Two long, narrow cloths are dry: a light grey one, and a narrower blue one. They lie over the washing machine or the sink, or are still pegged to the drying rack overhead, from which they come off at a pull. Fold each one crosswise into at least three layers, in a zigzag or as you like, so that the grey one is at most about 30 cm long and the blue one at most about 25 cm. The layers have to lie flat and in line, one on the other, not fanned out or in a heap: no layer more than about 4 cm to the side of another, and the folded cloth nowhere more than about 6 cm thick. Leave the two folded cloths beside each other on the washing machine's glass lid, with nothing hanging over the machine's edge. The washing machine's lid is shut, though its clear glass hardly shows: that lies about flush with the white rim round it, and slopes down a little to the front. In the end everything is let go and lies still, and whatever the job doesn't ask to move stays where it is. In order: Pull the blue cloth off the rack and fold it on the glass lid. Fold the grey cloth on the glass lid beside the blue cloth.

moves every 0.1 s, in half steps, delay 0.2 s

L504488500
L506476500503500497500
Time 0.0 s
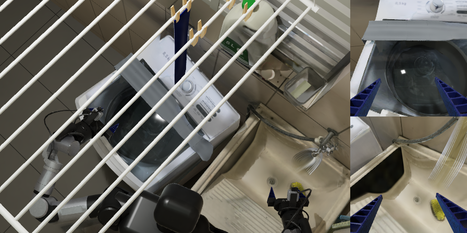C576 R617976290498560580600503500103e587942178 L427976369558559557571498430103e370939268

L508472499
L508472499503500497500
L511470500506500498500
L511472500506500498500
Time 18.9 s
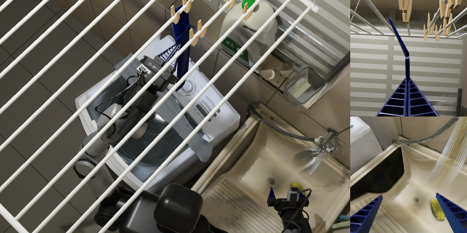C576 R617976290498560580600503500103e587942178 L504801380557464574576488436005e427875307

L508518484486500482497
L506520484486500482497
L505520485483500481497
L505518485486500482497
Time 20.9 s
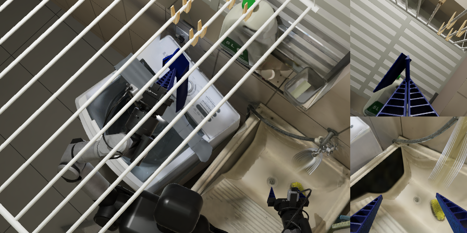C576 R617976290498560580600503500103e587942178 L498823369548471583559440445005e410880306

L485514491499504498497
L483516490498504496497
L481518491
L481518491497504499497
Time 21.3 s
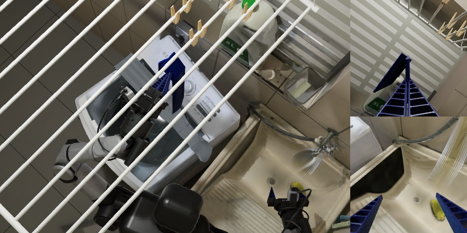C576 R617976290498560580600503500103e587942178 L495826367550472582556439445005e405883306

L480520489497504497497
L480516489
L485512491499502498497
L483512490498504496497
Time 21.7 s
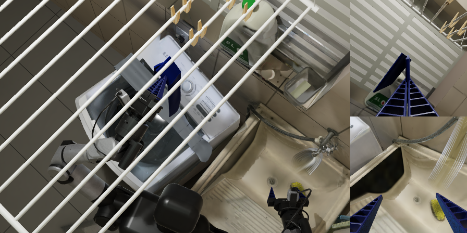C576 R617976290498560580600503500103e587942178 L491831365551473581555437445005e400886305

L480516489
L480516489499504498497
L482516488499506498497
L480516489498504496497
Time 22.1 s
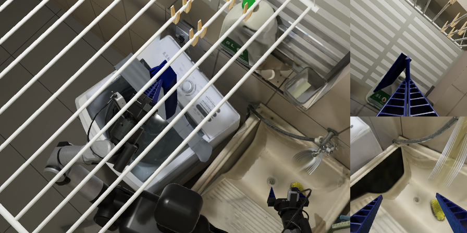C576 R617976290498560580600503500103e587942178 L488835364553474581553435445005e396890305

L482518488498504496497
L485514491
L485512489499504498497
L484516487498504496497
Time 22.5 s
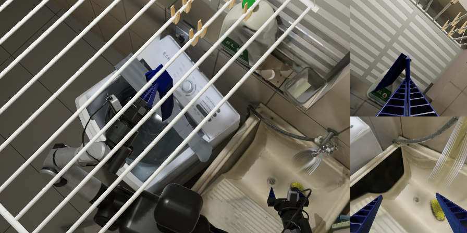C576 R617976290498560580600503500103e587942178 L484838362554474580550434444005e391894304

L480514489498504496497
L482516488
L480514489498504496497
L482516488
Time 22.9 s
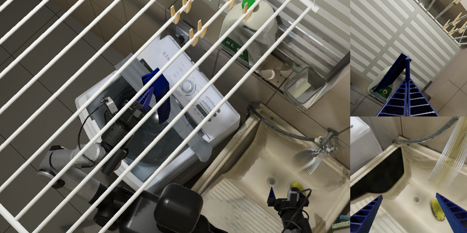C576 R617976290498560580600503500103e587942178 L480842360556475579548432444005e388898303

L485512489
L486512488499504498497
L482514488498504496497
L478516490498504496497
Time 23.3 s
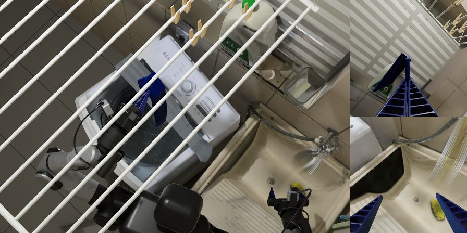C576 R617976290498560580600503500103e587942178 L478846358557476578546431445005e384903301

L482518488
L480516489498504496497
L481516486498506496497
L485510489
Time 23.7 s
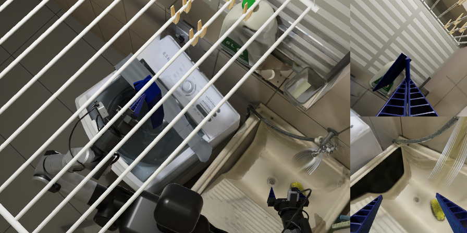C576 R617976290498560580600503500103e587942178 L474851357559476577543429445005e381908300

L485510491
L483514490501504497497
L480516489498504496497
L480518489498504496497
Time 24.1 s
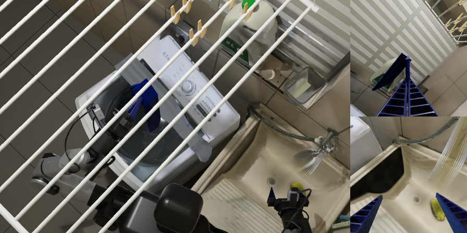C576 R617976290498560580600503500103e587942178 L470854355561476576541428444005e378913298

L482516488498504496497
L483514490
L485512491499502498497
L491506493
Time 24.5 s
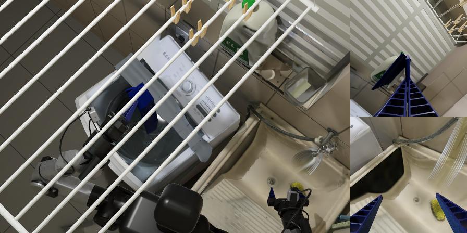C576 R617976290498560580600503500103e587942178 L467858353562476575538426445005e375919296

L491504495
L489508494501502497497
L488508492
L489508494499502498497
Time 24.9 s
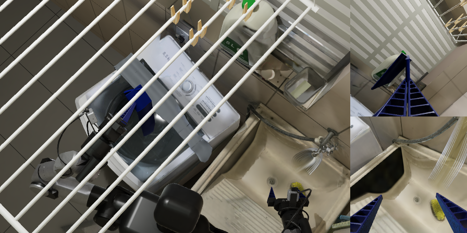C576 R617976290498560580600503500103e587942178 L465860352562476574537425445005e374923295

L491506495
L490504496499502498497
L491504495
L491504495
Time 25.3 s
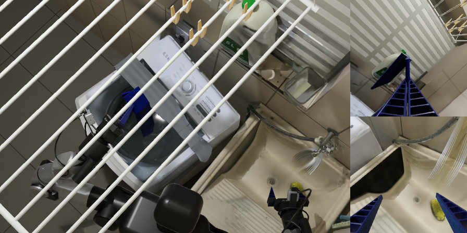C576 R617976290498560580600503500103e587942178 L463862351563477574536425445005e373926293

L492504497501502497497
L492504497
L492504497
L493504494499502498497
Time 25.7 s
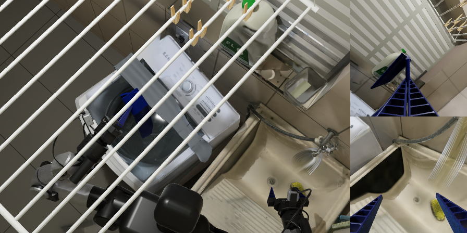C576 R617976290498560580600503500103e587942178 L461863350564476573535424445005e373928293

L492504497
L492504497
L494504496
L494504496499502498497
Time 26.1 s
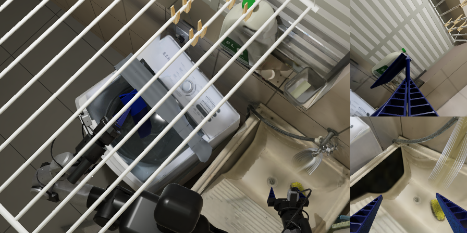C576 R617976290498560580600503500103e587942178 L460865350564477573534424445005e373931292

L492502497
L493500499
L496498500
hold
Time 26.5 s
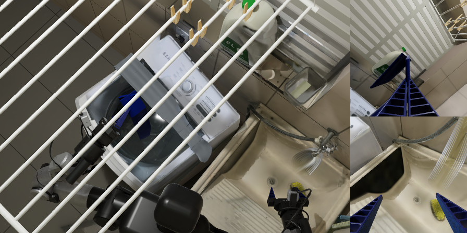C576 R617976290498560580600503500103e587942178 L459866349565477572533423445005e372932291

hold
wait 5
L492510501499498503497
L486520502500496504497
L484524503500494504497
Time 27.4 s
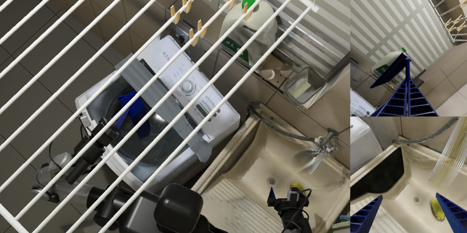C576 R617976290498560580600503500103e587942178 L459866349565477573534423446005e372933291

L486524502498496505497
L486526502499496507497
L484526503499496507497
L486526502498496505497
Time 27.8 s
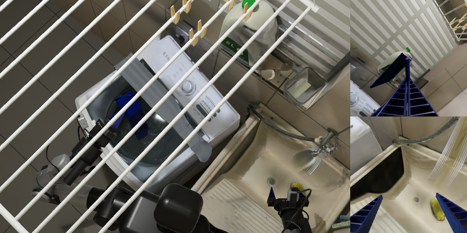C576 R617976290498560580600503500103e587942178 L455871350563479575538424447005e372937289

L485524506497496503497
L487524510496496502497
L486524513496496500497
L486526513494498500497
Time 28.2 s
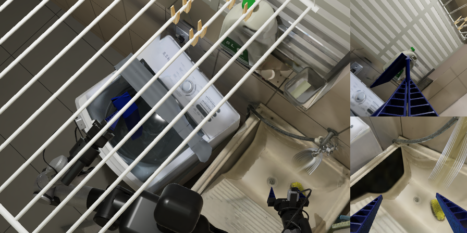C576 R617976290498560580600503500103e587942178 L452875351561482577541424449005e372941287

L486526513494498500497
L484524513496498500497
L484524513496496500497
L490518508
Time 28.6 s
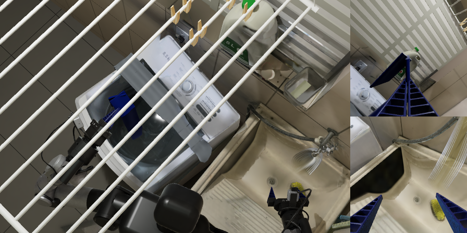C576 R617976290498560580600503500103e587942178 L448880353560484579542423453005e372944286

L492516512495500498497
L490518517494500496497
L487518521493498494497
L487520521491498495497
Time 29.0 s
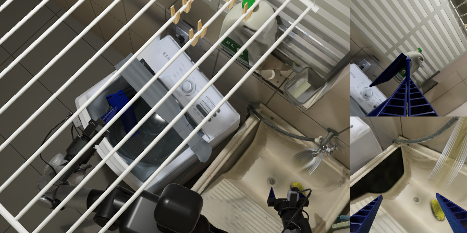C576 R617976290498560580600503500103e587942178 L446883356559485580541420455005e372947284

L486520519491500495497
L486520519493500494497
L487520521493500494497
L489516515494500496497
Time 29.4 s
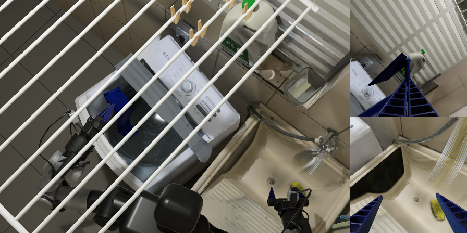C576 R617976290498560580600503500103e587942178 L443887360557487581538417460005e372949283

L489514515494498496497
L488518518494498496497
L487520521493500494497
L486518519493500494497
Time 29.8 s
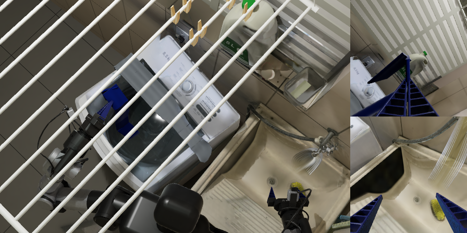C576 R617976290498560580600503500103e587942178 L441890363556489582536414464005e373951282

L486518519493498494497
L486520519493498494497
L485520521493500494497
L489516515494500496497
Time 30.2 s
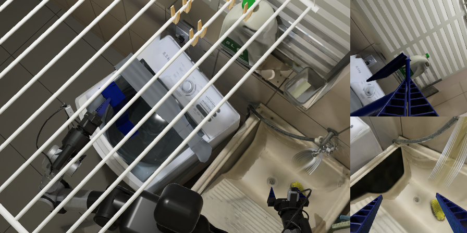C576 R617976290498560580600503500103e587942178 L438894367555490583532411468005e373953281

L489514515494500496497
L488516518494500496497
L484518520493498494497
L486518519493498494497
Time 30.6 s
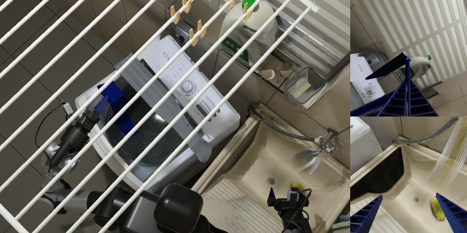C576 R617976290498560580600503500103e587942178 L435897371555492583530409472005e373954281

L486520519493498494497
L486520519493500494497
L484520520493500494497
L487514516496498495497
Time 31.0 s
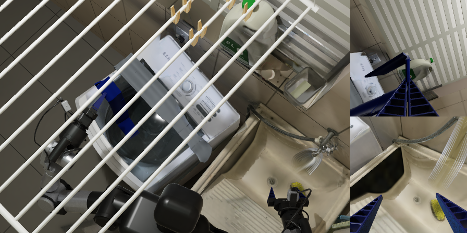C576 R617976290498560580600503500103e587942178 L432901374554494584526406476005e374955280

L489512515496498495497
L490516517493500494497
L486518519493500494497
L486518519493500494497
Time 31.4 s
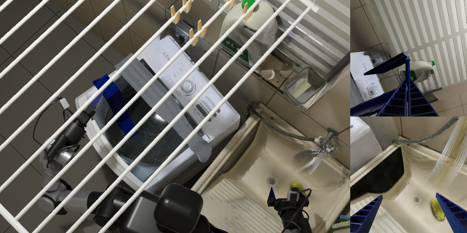C576 R617976290498560580600503500103e587942178 L430904378553495585523405480005e374956280

L486518519493500494497
L486516519495498493497
L486516519495498493497
L489514515494500496497
